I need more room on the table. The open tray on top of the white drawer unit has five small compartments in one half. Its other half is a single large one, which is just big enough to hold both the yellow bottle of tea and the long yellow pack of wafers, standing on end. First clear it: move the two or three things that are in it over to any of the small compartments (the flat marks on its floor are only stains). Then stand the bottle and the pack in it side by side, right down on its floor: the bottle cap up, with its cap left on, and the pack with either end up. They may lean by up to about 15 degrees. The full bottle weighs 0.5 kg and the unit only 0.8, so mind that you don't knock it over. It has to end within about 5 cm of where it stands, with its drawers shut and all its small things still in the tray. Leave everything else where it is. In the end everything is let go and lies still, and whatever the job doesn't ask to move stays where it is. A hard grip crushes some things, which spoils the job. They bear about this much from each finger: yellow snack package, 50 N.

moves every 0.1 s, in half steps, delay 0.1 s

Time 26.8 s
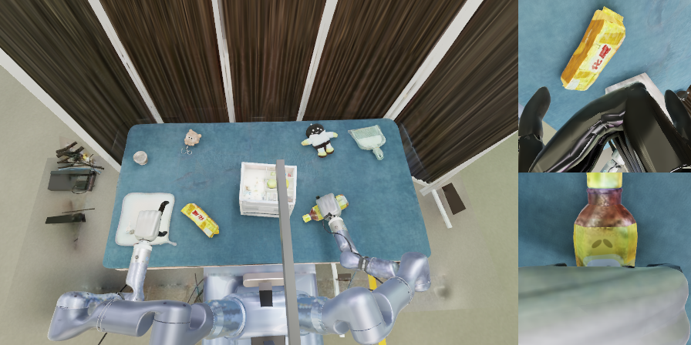C567 R580796333510599508458497591090e616708258 L416762312551579533508457590104e391687237

R498504498498500500460
R500502500500500500460
R498500500500500500460
R500498500500498500460
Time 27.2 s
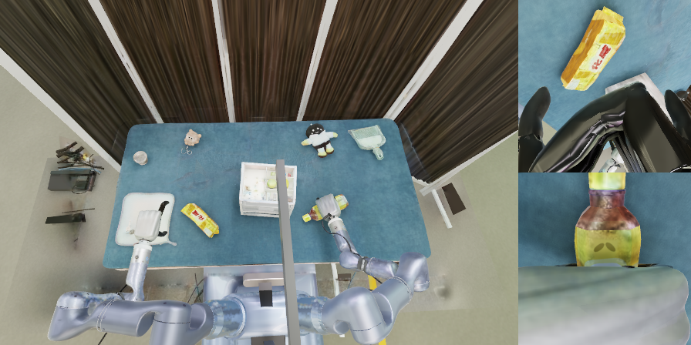C567 R580797332511599507458498591054e616708258 L416762312551579533508457590104e391687237

R500500500500500500460
R500500500500500500460
R500500500500500500460
hold
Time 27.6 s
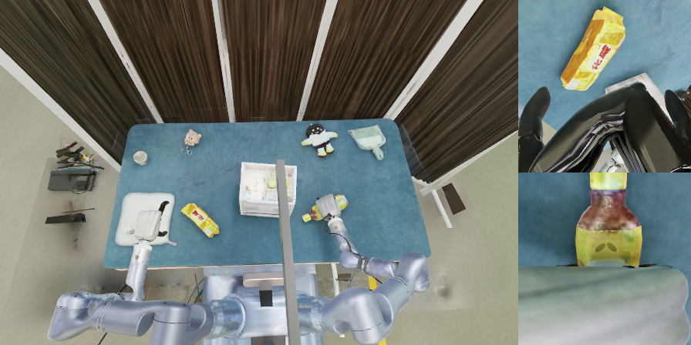C567 R580797332510599507458498591054e617707258 L416762312551579533508457590104e391687237

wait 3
R496470504500500506490 L506506504498504504492
R492440506499500512490 L512512507498508510492
R495438514502502508490 L510512506498506510500
R497438518502502510490 L510514504498506508500
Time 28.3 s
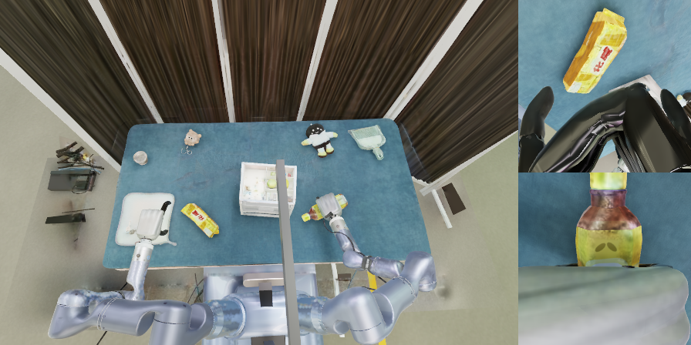C567 R579790332505600505458497591054e619701258 L417763313548582531513459590098e391687239

R491430516499502516490 L512514507496508508500
R493426518501502514490 L512514507496508508500
R491428518501504518490 L510512506498506508500
R487428517499504522490 L508514504498506508500
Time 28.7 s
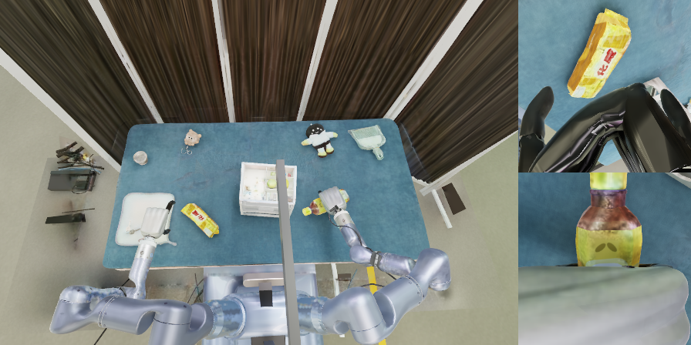C567 R576777334492600503461494592054e622691258 L419766315545585527519461590098e392687241

R489422521501502522490 L512514505496508508500
R495448516501502512490 L508508504498506506500
R493450514501500512490 L506508504498504506500
R487436513499502520490 L508512504498506508500
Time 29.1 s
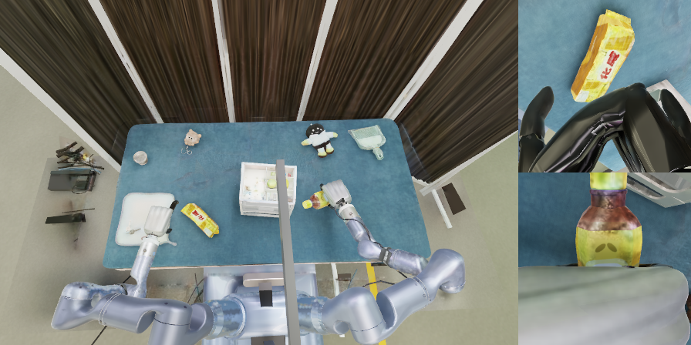C567 R573767335478598501464491593054e624682256 L421768316542588524524464590098e392687243

R487418521503502522490 L512514507496506508500
R493446516501502514490 L508508504498504506500
R491450512501500512490 L508508504498504506500
R485436513499502520490 L510510504498506508500
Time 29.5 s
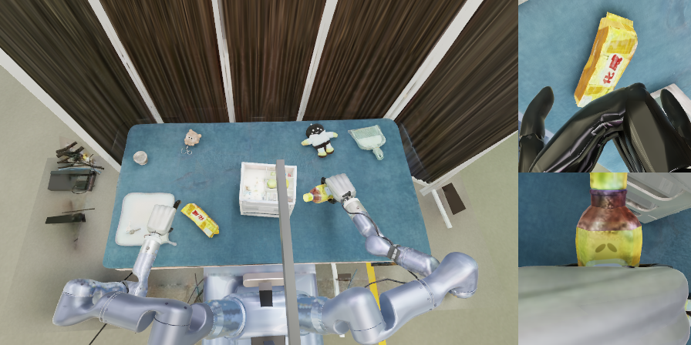C567 R571756338467594501466487593054e625675254 L422770317539590521529467590098e393687245

R485420519501502522490 L514514505496508508500
R493446516501502512490 L510510502498506504500
R491448514501502512490 L508508504498504504500
R485434513499502522490 L508512504498506508500
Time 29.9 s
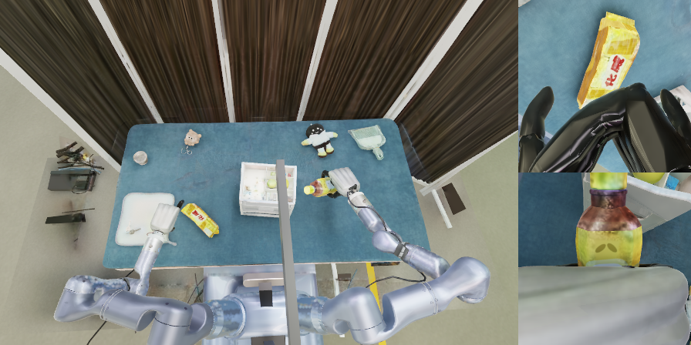C567 R568744340453588499470485594054e625669251 L424772318535592518534470589098e393687247

R485420519503502524490 L512512507498508508500
R495448514503502512490 L510510504498504506500
R493448514501502512490 L508510504498504506500
R485434515499504522490 L512512505496506506500
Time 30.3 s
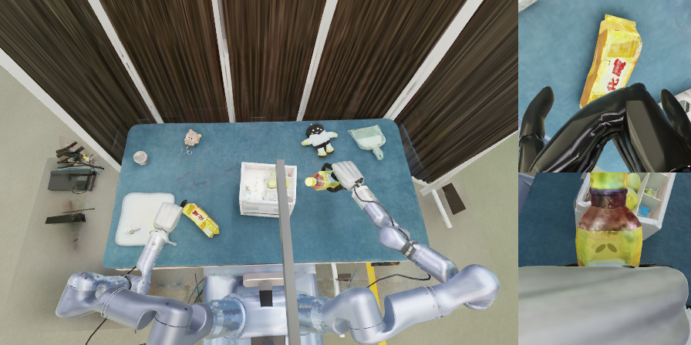C567 R566733341442582499473482595054e626667248 L425774319531594515539473588098e394688249

R483420521501504524490 L512512507496508508500
R493452514501502514490 L506508504498504506500
R481458513499504514490 L506510504498504508500
R465448514497506524490 L512514507498508510500
